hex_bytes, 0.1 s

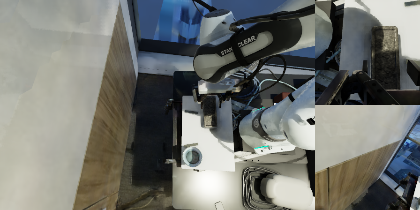R 207 721 225, 14 87 -48, -99 17 2, 63. Camera 838, 0 95 30, 100 0 0

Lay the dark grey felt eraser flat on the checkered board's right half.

80D7F773480080080049F
